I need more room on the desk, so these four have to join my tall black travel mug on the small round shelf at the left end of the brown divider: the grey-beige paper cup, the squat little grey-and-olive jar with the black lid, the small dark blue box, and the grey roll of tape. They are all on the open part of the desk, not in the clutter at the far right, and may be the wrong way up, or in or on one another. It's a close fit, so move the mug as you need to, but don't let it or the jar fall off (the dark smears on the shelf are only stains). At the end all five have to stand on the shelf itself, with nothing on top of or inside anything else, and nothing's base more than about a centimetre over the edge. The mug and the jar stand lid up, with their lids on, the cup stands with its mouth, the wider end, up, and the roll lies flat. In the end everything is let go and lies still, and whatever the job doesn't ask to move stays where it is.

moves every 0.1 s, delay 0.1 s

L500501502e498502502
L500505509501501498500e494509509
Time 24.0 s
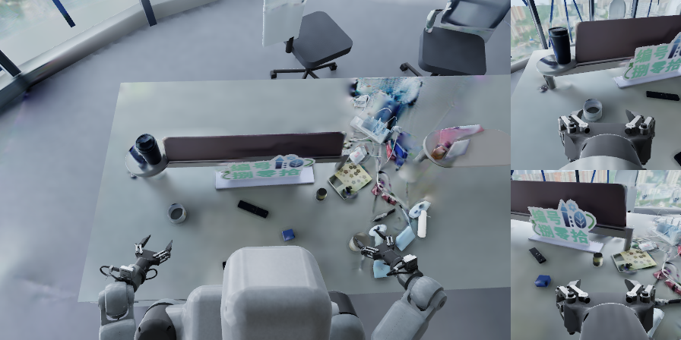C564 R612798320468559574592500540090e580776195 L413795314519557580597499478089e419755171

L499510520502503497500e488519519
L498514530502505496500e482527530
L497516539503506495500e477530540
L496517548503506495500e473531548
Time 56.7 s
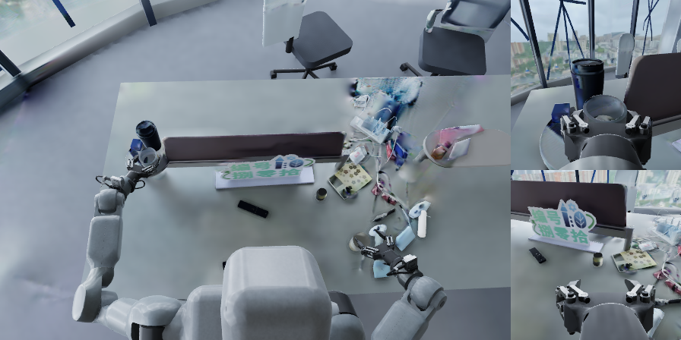C564 R612798320468559574592500540090e580776195 L388797407527535590596500472084e381763253

L502520506
L501517503
L499511502
L500509502
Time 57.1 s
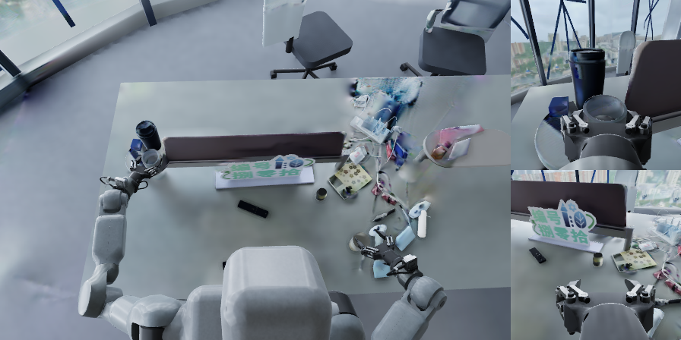C564 R612798320468559574592500540090e580776195 L389804409527535590596499472084e383765255

L500504502501501501514
L501501501501501501506
L501500501500500500505
hold
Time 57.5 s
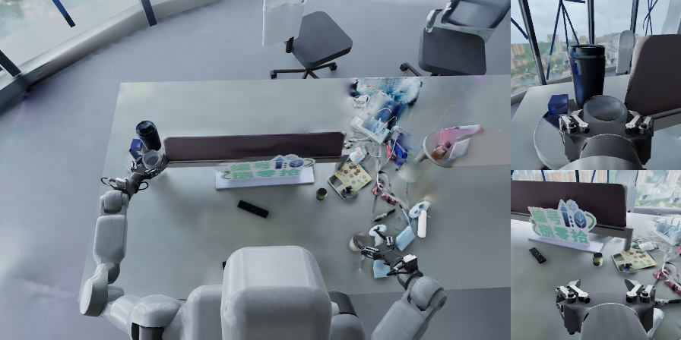C564 R612798320468559574592500540090e580776195 L389806409527535590596500471088e384765256

hold
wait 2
L499498497
L498497492
L494496485
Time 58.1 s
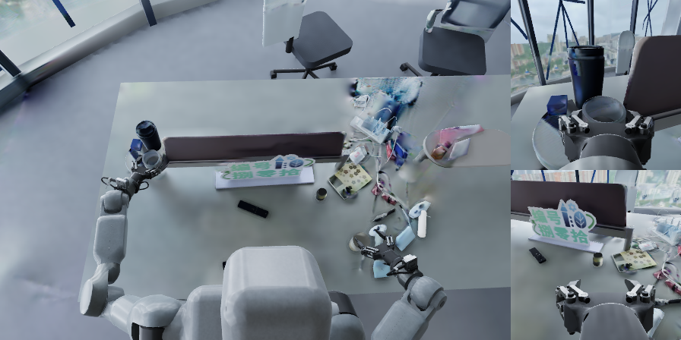C564 R612798320468559574592500540090e580776195 L389805408527534590596500471088e383765254

L493495481
L491491474
L491489470
L491491474
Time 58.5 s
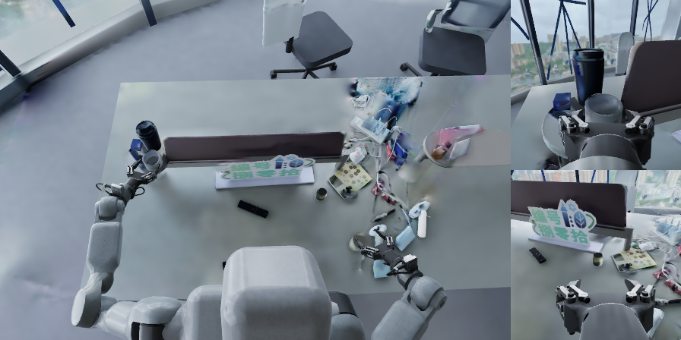C564 R612798320468559574592500540090e580776195 L386801398527534590596500472088e379762245

L493479474500500500492
L491465470500500500492
L494473481500501501495
L500491493
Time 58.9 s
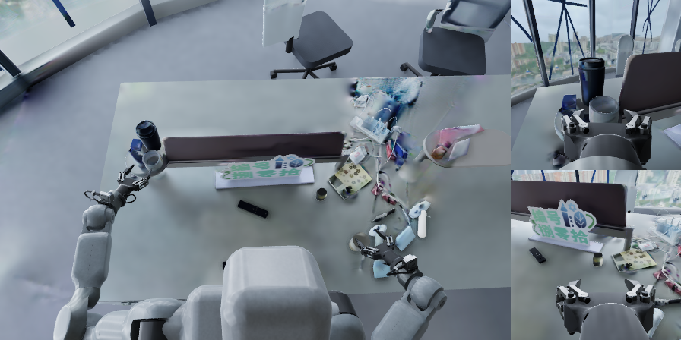C564 R612798320468559574592500540090e580776195 L382791389527534590596501471081e375756236

L502503497
L500502499
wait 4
R499504506501499501500e502502505
R495515523502496502500e508508517
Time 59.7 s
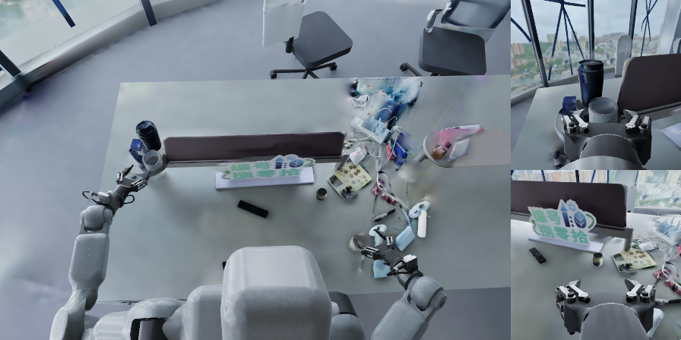C564 R611799320468559574592500540090e581778198 L383792389527535590596500471081e374755235

R488529545503492504500e517514535
R480540563503489505500e524518551
R473546574502486504500e527516561
R469547575502485501500e529511566
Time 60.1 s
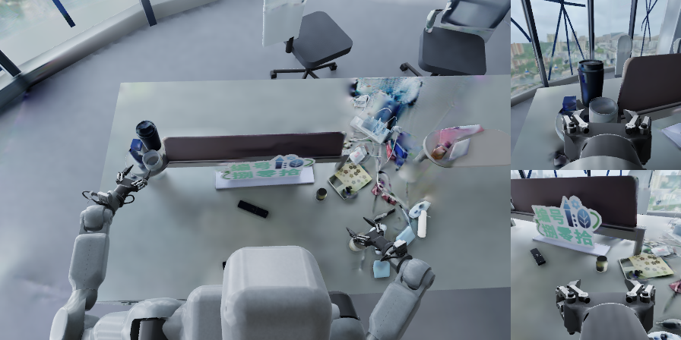C564 R604815342454555570585503553090e588782213 L383792389527535590596500471081e374755235

R472544569501485499500e528505565
R478539556499487497500e525499559
R488529543499490495500e521496547
R494517526499494496500e514495529
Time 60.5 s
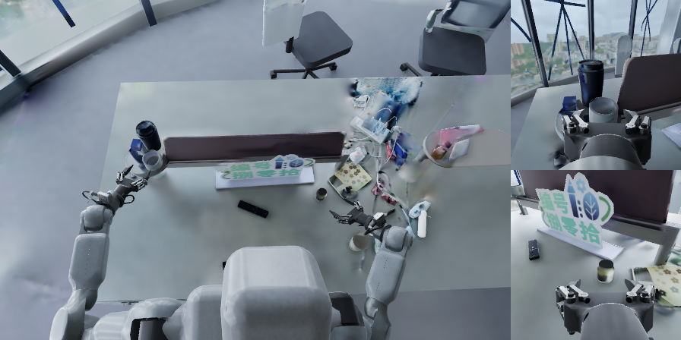C564 R594831364444556561574500568090e596783233 L383792389527535590596500471081e374755235

R499506511e506497513
R501501503
hold
hold
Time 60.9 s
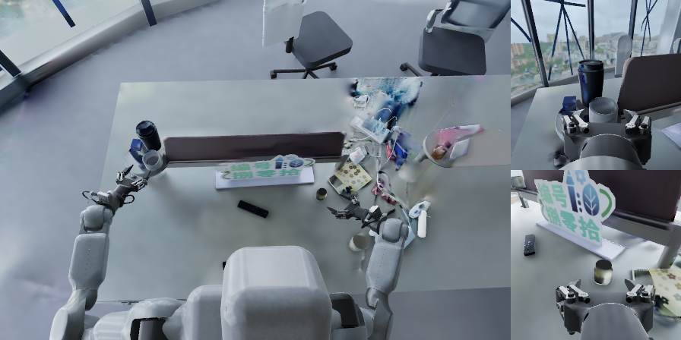C564 R594833367444558559573500569090e598783240 L383792389527535590596500471081e374755235

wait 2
R492508510500500500493
R484516520500500500493
R482515519500500501495
R483514518e498501514
R484516519e498501515
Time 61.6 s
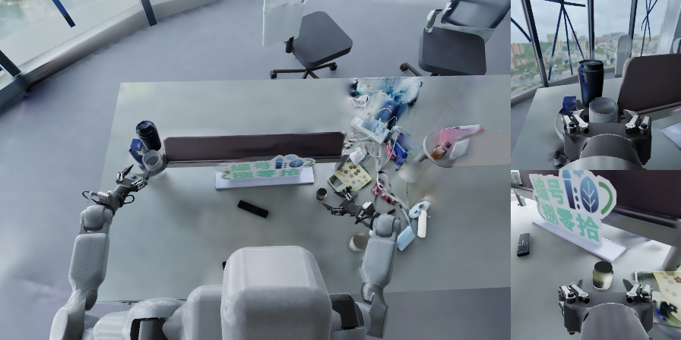C564 R589839374444558560573500568084e596784244 L383792389527535590596500471081e374755235

R484515516
R487512514
R489509510
R491507508
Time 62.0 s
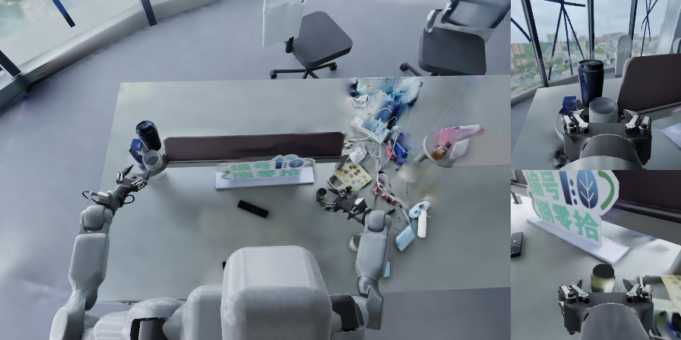C564 R584844379444558559573500569084e595785249 L383792389527535590596500471081e374755235

R495504505500500500460
R497501502500500500460
R499500501501500500460
R499500500501500500477
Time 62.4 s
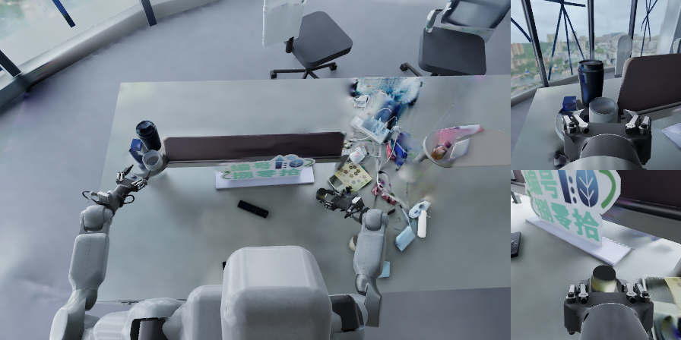C564 R583845380444558559572499569047e594785250 L383792389527535590596500471081e374755235

R499501500500500501485
R500501500500500501485
R500501500500500500485
R500493499
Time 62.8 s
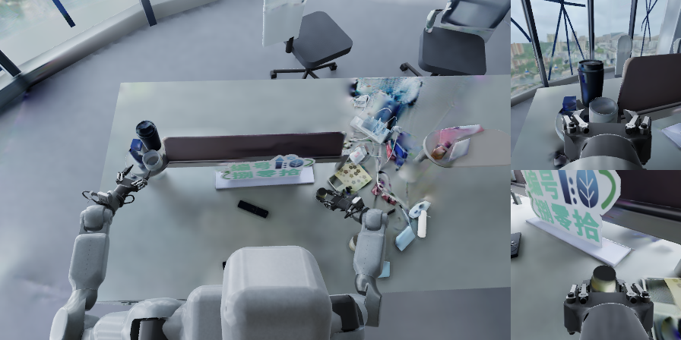C564 R583845380444557559572500569047e594785250 L383792389527535590596500471081e374755235

R500486499
R500474500
R501466501
R501457502
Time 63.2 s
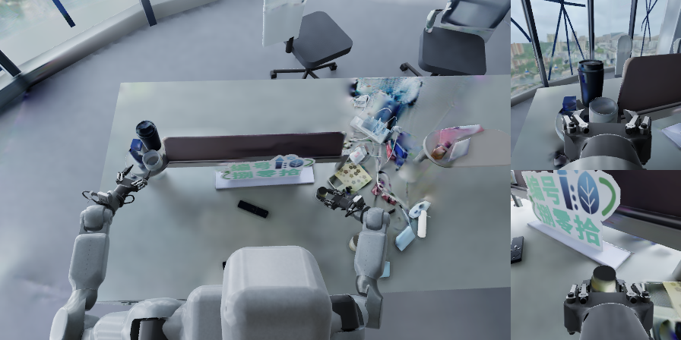C564 R582837380444558559573500569047e595784249 L383792389527535590596500471081e374755235

R501452501
R501468501
R502488501
hold
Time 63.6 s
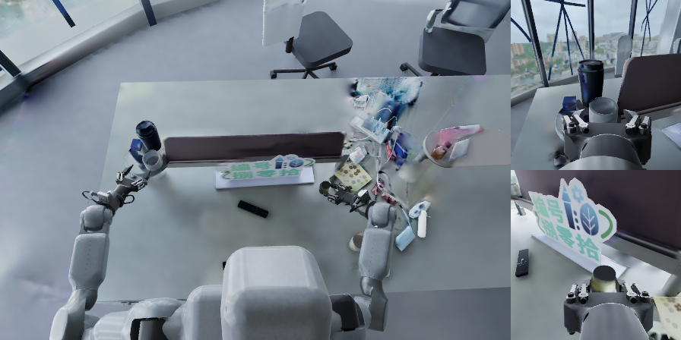C564 R582825380444558560573499569047e598783247 L383792389527535590596500471081e374755235

hold
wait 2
R486505491500496499490e500500494
R449520468499488496490e498502478
R402535435498478495490e496502459
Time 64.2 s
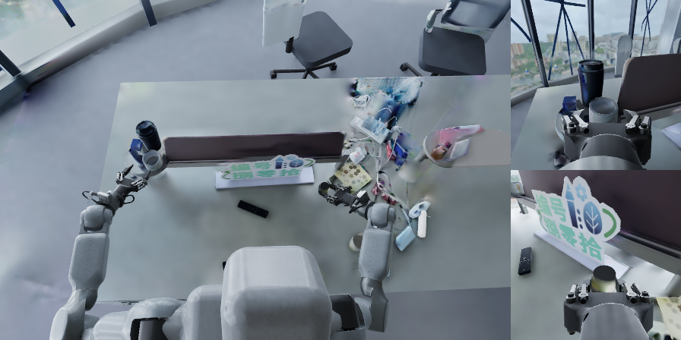C564 R575828376442559556568497573047e597783243 L383792389527535590596500471081e374755235

R367539402498470498490e493500445
R413524431498481500490e495499464
R416512426498482503490e496496464
R409501418500481504490e496493462
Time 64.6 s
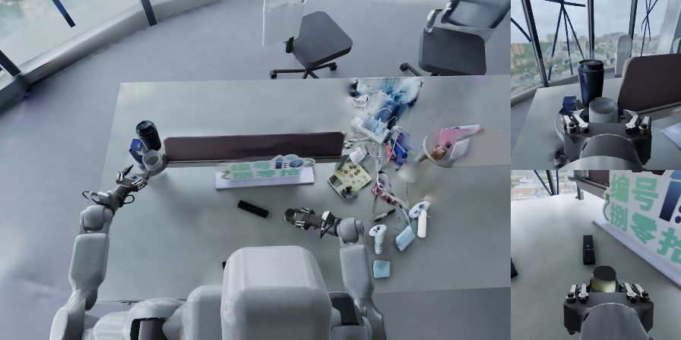C564 R537838346429561535542497591047e596783228 L383792389527535590596500471081e374755235

R417499422499483506490e495494466
R464498463500493503490e498496483
R493499493
hold
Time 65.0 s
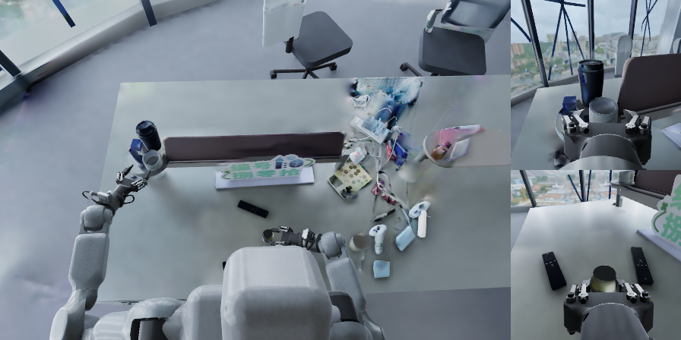C564 R516838326422558523528500596047e595781220 L383792389527535590596500471081e374755235

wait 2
R490504503
R481508506
R481510506
R488511505e476513503
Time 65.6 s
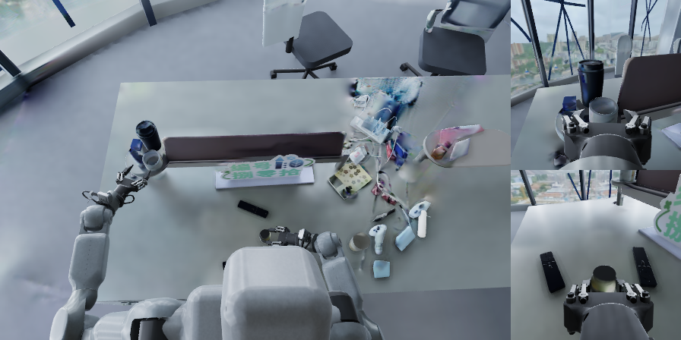C564 R511841327422558523528500596047e592783220 L383792389527535590596500471081e374755235

R494511503e475512499
R495507503
R498503503500501501519
R500501502500500500519
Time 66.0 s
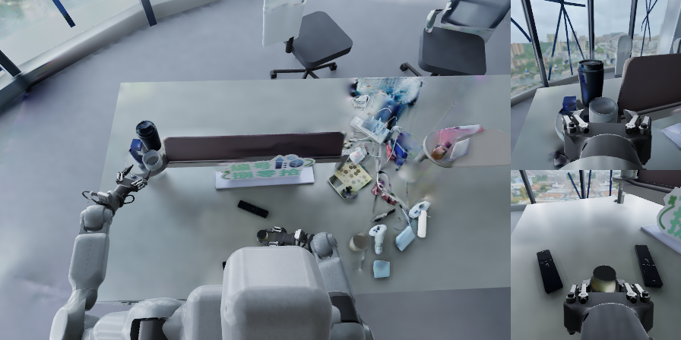C564 R510845327422558523528500596050e587786221 L383792389527535590596500471081e374755235

R500499503500500500515
R500500502500500500505e495502500
Re495502500
hold
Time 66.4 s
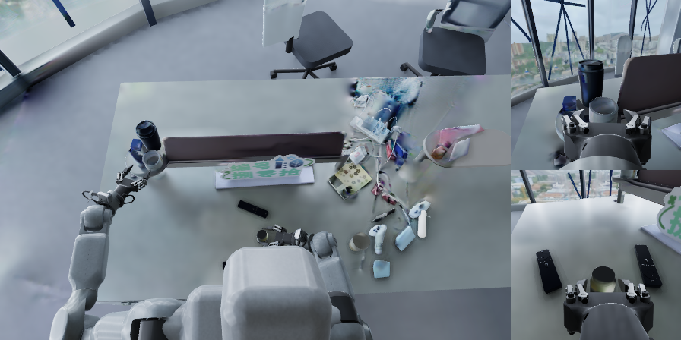C564 R510844328422558523528500596065e586786221 L383792389527535590596500471081e374755235

hold
R506495498
R512491496
R524485492
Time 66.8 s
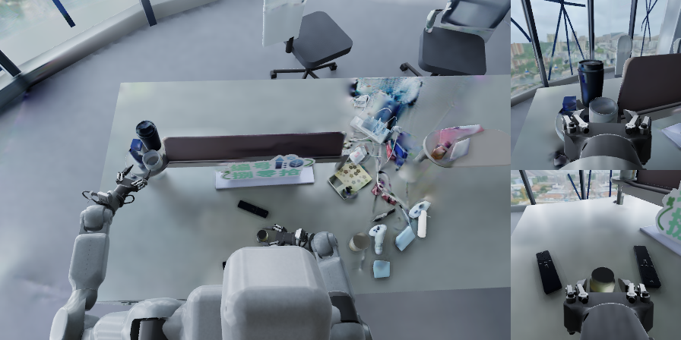C564 R512842328421557523528499596065e587785220 L383792389527535590596500471081e374755235

R531481489
R537473488
R539467487
R536461489500500499511
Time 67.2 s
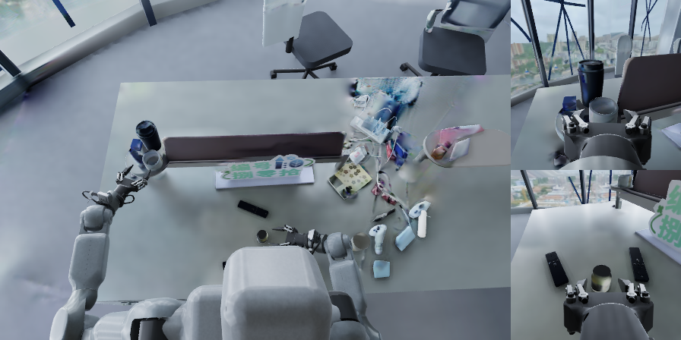C564 R524831324421557523528500596065e595780216 L383792389527535590596500471081e374755235

R533457490500500499511e537471489
R530455491500500499514e541466491
R532458488500499497509
R531457488500499498513
